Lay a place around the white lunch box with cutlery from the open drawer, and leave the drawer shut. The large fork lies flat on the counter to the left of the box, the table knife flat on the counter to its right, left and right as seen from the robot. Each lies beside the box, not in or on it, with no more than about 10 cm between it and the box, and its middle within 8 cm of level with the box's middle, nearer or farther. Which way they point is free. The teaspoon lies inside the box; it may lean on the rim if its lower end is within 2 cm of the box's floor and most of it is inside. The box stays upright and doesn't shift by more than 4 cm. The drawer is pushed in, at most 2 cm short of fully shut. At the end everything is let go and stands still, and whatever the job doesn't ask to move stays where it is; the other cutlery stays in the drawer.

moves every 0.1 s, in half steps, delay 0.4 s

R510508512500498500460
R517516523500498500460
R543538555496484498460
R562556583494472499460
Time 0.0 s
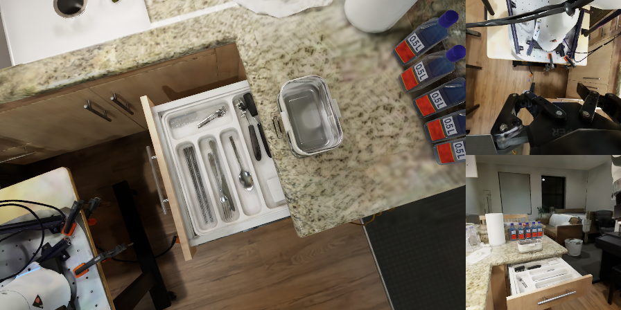C583 R439635190464593504459480589085e348554164

R577570607489454499461
R584576615487440500471
R593574615486430501481
R599572612484426500491
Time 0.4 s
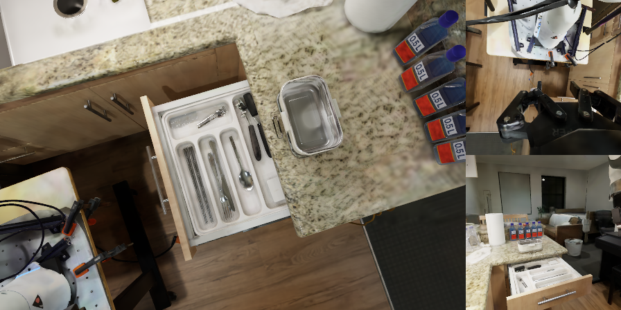C583 R442638193465594502456482588056e352552165

R606570607482424500500
R609570606483424498500
R609570606483424498500
R608570608483424498500
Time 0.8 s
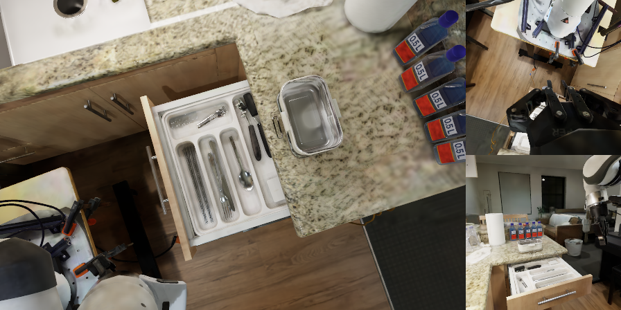C583 R454650212470594486430488570022e370548174

R607570609481424497500
R608570612481424497500
R607576614481424497500
R605580613483426498500
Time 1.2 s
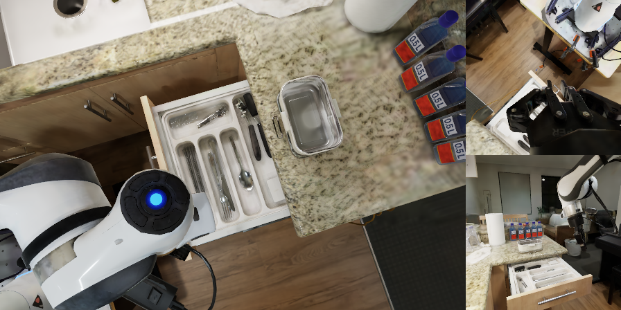C583 R465660225479593471411494544022e386547186

R597594602483428498500
R590608591484432496500
R572618570488446498500
R555622554491460500500
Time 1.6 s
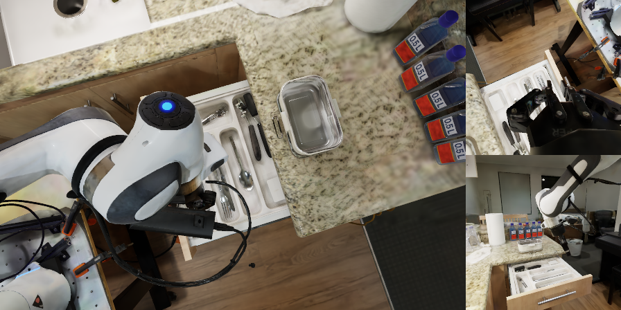C583 R480673243498590457400499503022e402553202

R540606535495476502500
R532590524496486500500
R526560516498492499500
R523538512
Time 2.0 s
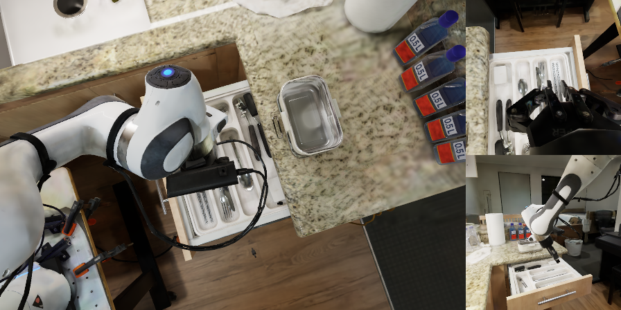C583 R489690254513587453403500475022e412562213

R520516509
R520504506
R518496505
R518496505
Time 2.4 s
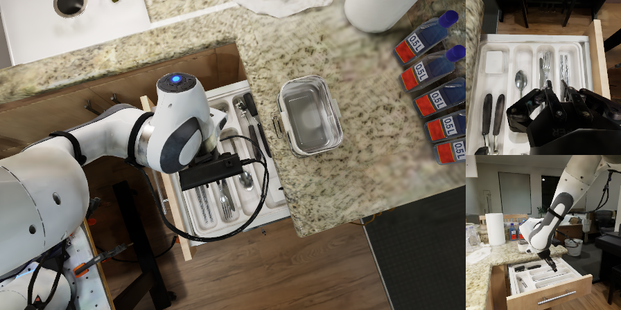C583 R490703256513587452405498469022e418568219

R516496504
R516496504
R513498505
R508500502
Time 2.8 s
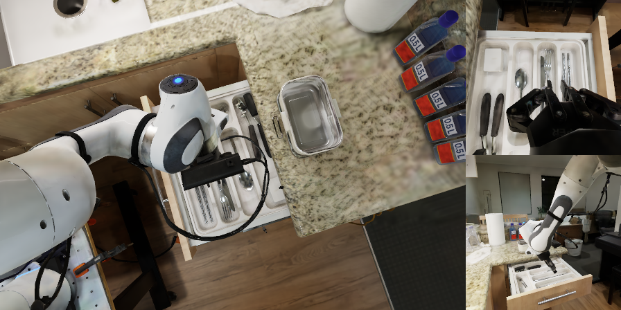C583 R491704256514587453405498469022e419569220

R504502502
hold
hold
hold
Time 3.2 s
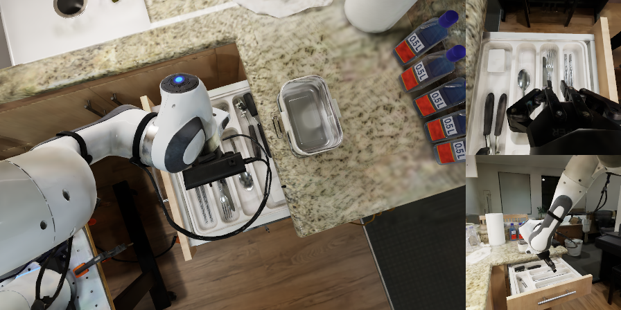C583 R492703256515587453405499469022e419569220

hold
hold
hold
hold
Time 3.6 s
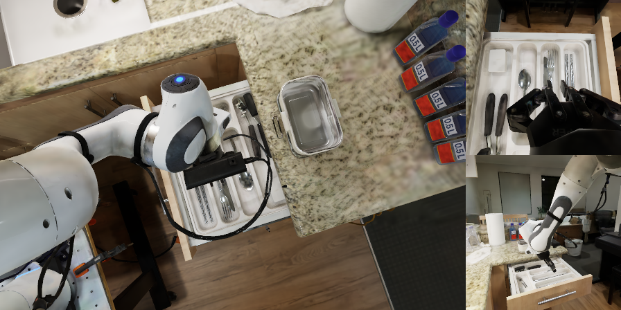C583 R493704257515587453405500469022e420570221

R504510502
R507522504
R509538505
R509548505
R507552504
R505550503
R505542503
R503534504
R503526504
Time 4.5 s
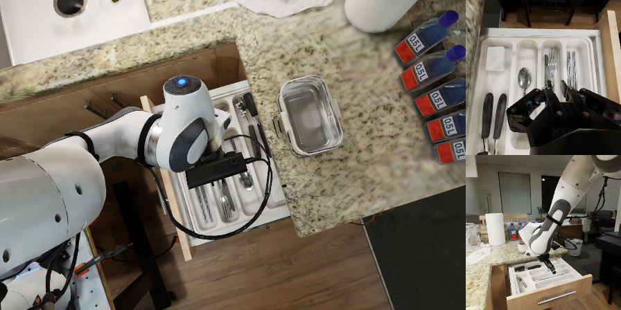C583 R493708257515587453405500469022e421572222

R503520504
R501514503
R501512503
R500508500
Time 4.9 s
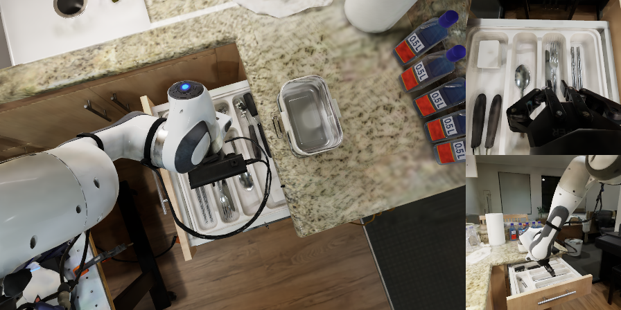C583 R494715257515587452405500469022e424576224

R500506500
hold
hold
hold
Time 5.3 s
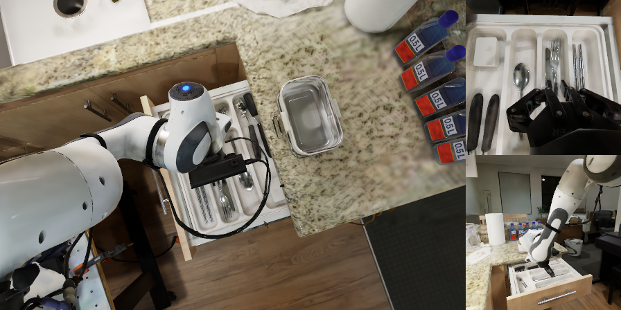C583 R494717257515587452405500469022e424577225

hold
R500500500500500500478
R502500501500500500478
R502500501500500500482
R502500501500500500490
R502500501500500500491
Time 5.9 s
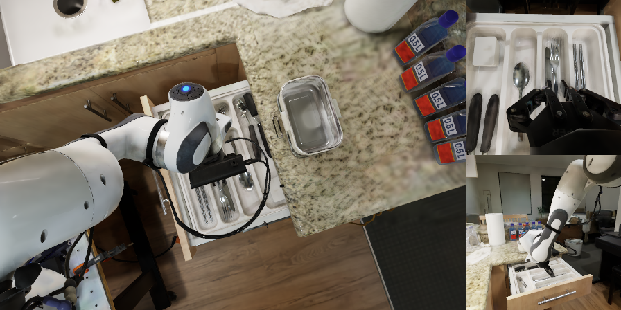C583 R494717257515587452405500469020e424577225

R502500501500500500491
R500488500
R498476499
R496440498
R493406496
R497358505499498502491
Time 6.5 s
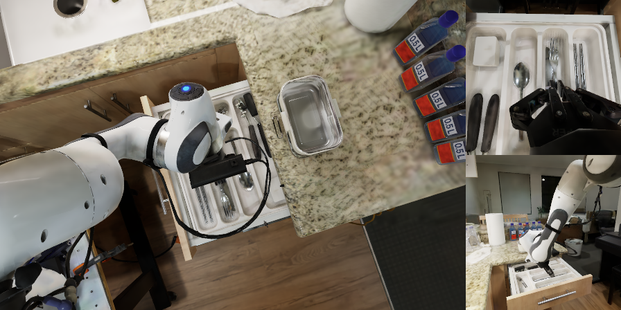C583 R494717257515587453405500469009e424577225

R500320518498492504491
R506310540497472505491
R510316553498452508491
R517340566498436508491
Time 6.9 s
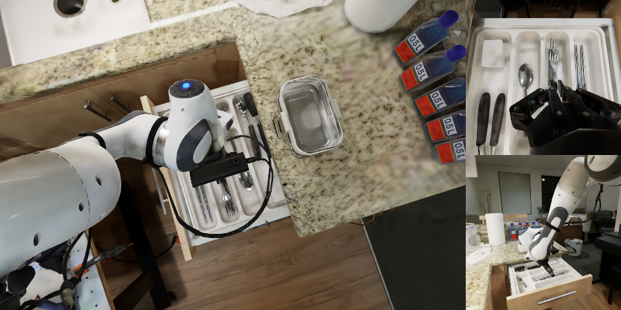C583 R496710258517586453405502469009e422574223

R526362570496428507491
R540388582494422506491
R549408594495420504491
R561436612495418504491
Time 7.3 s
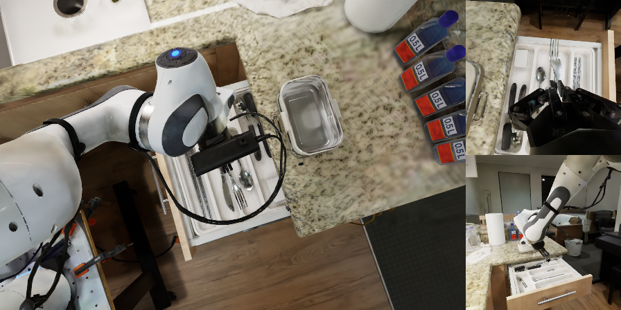C583 R501687266525587457410503456009e417567219

R567458620495418504491
R574480628495418504491
R582498635495418504491
R588506637498418504491
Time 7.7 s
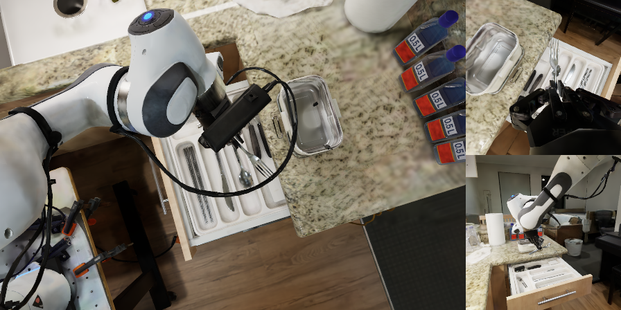C583 R508669282540586470437502423009e414564217

R590508641498418504491
R590508641498418504491
R591506644499418502491
R587524642501428503491
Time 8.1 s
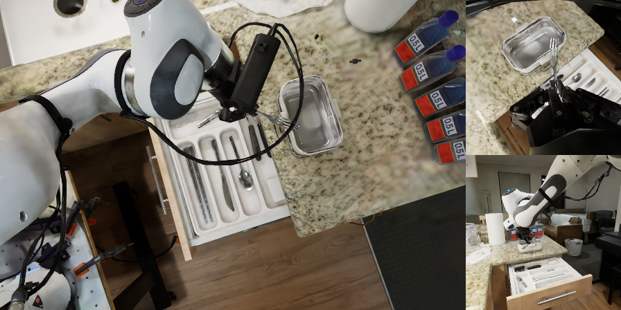C583 R517665299548586484468501405009e417568220

R585542638503438504491
R570572615502460505491
R557592592504476505491
R541594563504488505491
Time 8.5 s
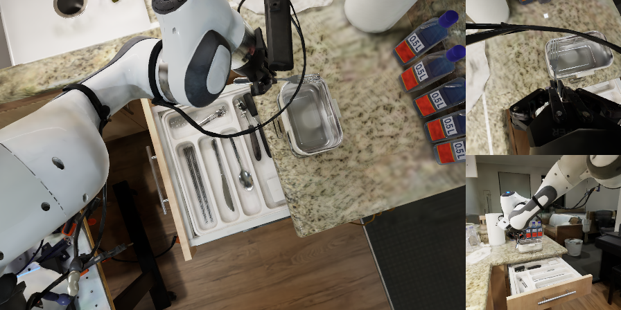C583 R528666318551586503508499400009e426579225

R525584543504492505491
R515554531504494505491
R511528522504496502491
R509510516
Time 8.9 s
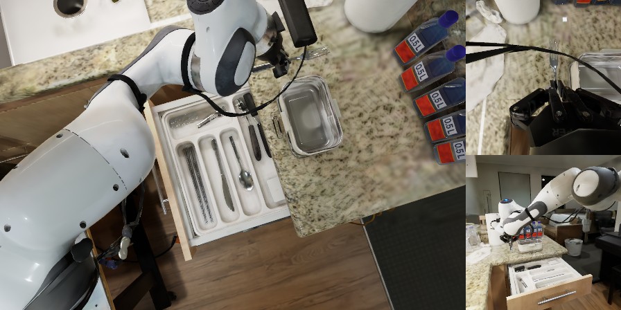C583 R537679333549586512528498404009e434598231

R507504513
R505502512504496502518
R506504510504496502518
R504502509504496502517
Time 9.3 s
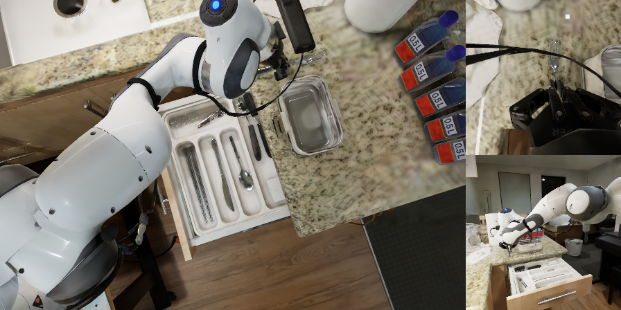C583 R539688335548587513528498404009e436608234

R505500507502496501508
R503498506
R503496506
R503496506
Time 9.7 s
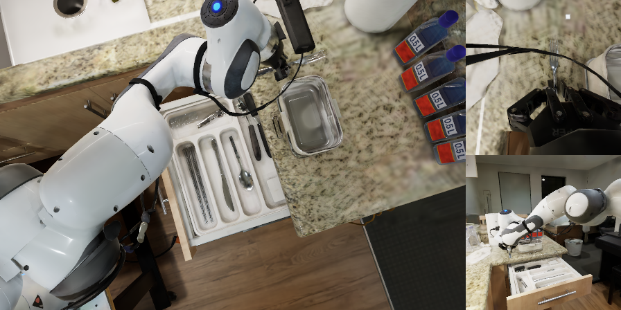C583 R539689336548586513528499404027e436609235

R503496506
R502496505
R500498504
hold
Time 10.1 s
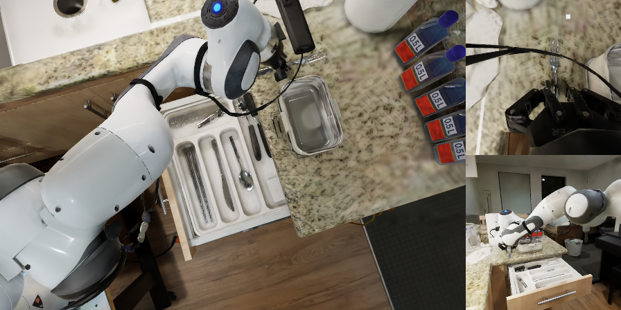C583 R539689336549586514529499404027e436610235

hold
hold
hold
hold
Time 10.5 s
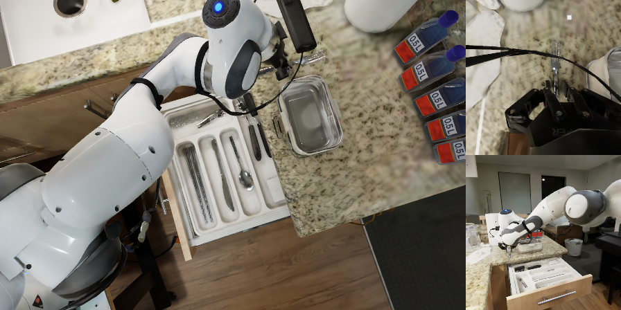C583 R539689336548586515530499405027e437610235

R496486498
R491470495
R461442479
R431414463499502502500
R393424434501522507500
R366442403502540513500
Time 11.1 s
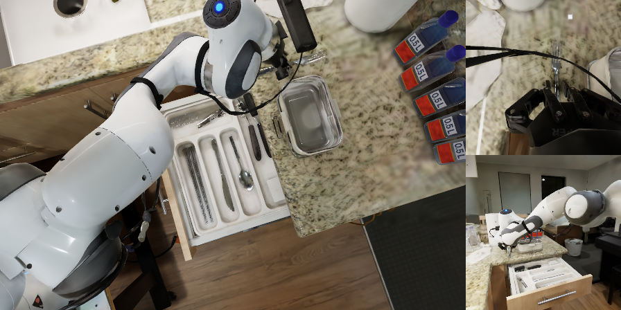C583 R539688337548586515530500405027e436608235

R357470381502558517500
R359488368504568518500
R371500354503576520500
R382504347505578521500
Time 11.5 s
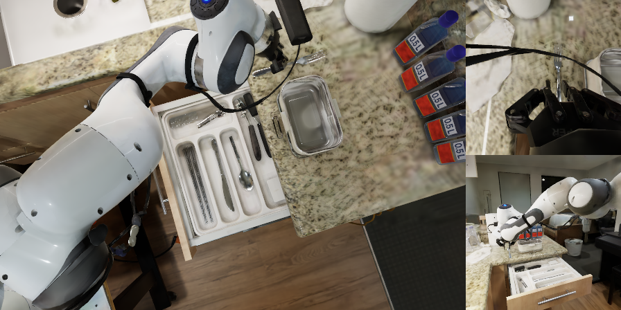C583 R531679337548587516525504403027e433598232

R401504338503580520500
R415504332504580518500
R429504331504580518500
R438504331506580519500
